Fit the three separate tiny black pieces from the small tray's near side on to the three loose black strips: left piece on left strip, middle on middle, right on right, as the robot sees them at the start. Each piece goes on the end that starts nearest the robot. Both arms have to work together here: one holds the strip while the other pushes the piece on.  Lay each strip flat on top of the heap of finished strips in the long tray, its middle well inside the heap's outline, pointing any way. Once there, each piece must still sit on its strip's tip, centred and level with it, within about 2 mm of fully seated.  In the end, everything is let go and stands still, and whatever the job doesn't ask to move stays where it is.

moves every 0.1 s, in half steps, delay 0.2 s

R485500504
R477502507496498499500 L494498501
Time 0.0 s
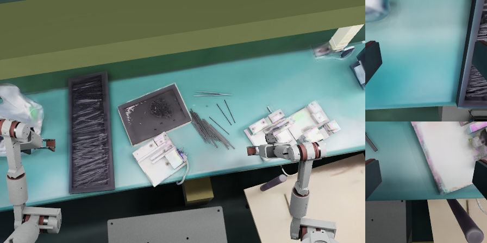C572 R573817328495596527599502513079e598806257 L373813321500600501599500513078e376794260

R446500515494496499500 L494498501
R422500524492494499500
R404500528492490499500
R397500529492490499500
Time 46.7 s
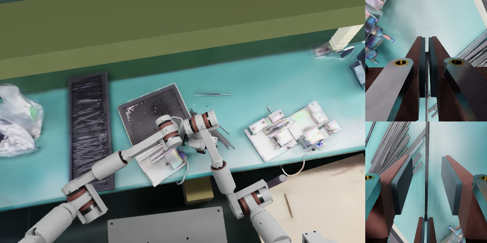C572 R524820333523597509479514403028e550796275 L504827337523597507523487596003e417774283

R518470516495462511500 L442468511499504504500
R512478520492448517500 L424472510497510510500
R515482524488442517500 L402482512496514518500
R513484524486440514500 L386488512495518522500
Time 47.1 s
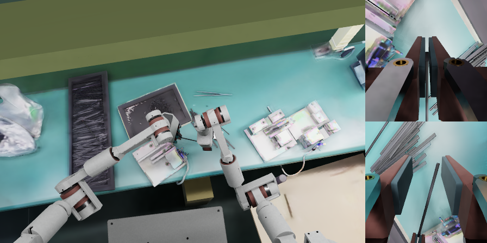C572 R526813335511599509507508401028e557794282 L492821339520598505527490596003e411772285

R497492526487440510500 L379490513495520522500
R479500525489438509500 L377492512495520522500
R450512526493436505500 L380498511498520516500e441504501
R428522527498434500500 L380502511499522508500e433518489
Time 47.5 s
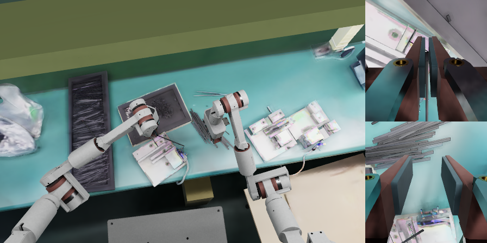C572 R524812340500600502552501414028e562791289 L468819341504600499542499591003e399769289

R416526526498434498500 L380508509499522504500
R412526525498434500500 L378510509500520502500
R412526525500434500500 L378512509500520500500
R412526525500434500500 L378510509500520500500e417514471
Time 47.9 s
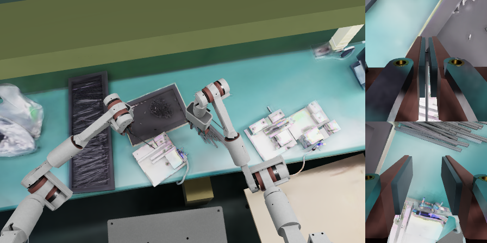C572 R508817346499600500587500450028e559785295 L443820343500600499557501582003e384770287

R410526527500434500500 L376510508500520500500e421512468
R410526527500434498500 L380512507500520500500
R414526523500436498500e442458515 L384514507500520500500
R417526522500438500500e440458510 L394514509500518500500
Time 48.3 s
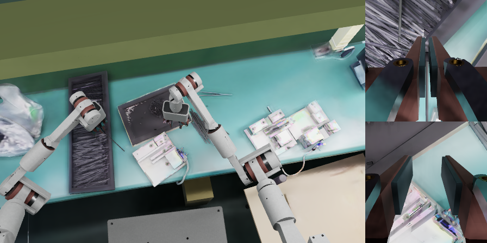C572 R489823352500600500600500499028e551777300 L417822344500600499570501571003e367771282

R434526512500454500500 L425522504500510502500
R453526504500470500500 L455528502500506502500
R472526496500484500500 L482532500
R489524491 L492532499
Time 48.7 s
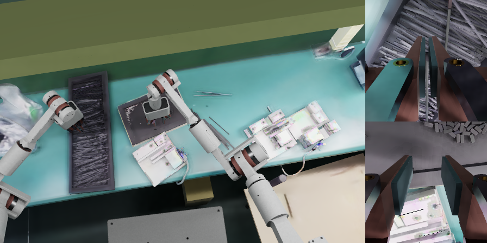C572 R475829355499600500594500535028e542771301 L402826346500600499577501564003e355770278

R495516491 L498526498e505518489
R497512494 L498520498e507516491
R498506498 L498512498
L500506498
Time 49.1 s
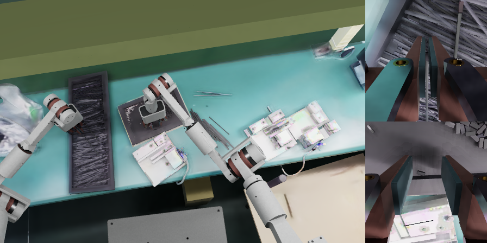C572 R473833353499600500593501537028e540771300 L400832345499600499577501564003e355772276

hold
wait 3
R500502498500500500491
R498504498500500500491
R498502498500500500494
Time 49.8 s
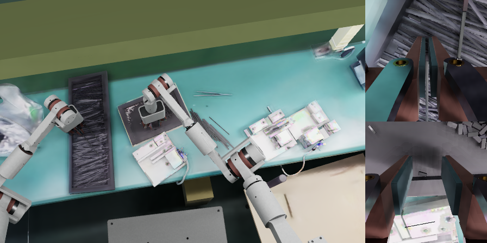C572 R473833353499600500593501537025e540772300 L400832345500600498577501564003e355773275

R500502498
R500504498
hold
R498502498
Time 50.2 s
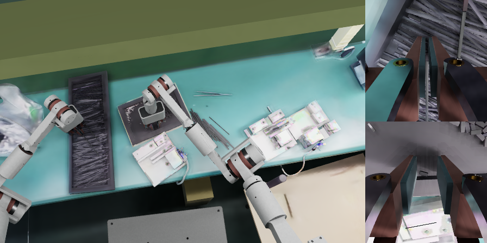C572 R473834352499600500593501537019e540772300 L400832345500600498577501564003e355773275

R498504498
hold
hold
hold
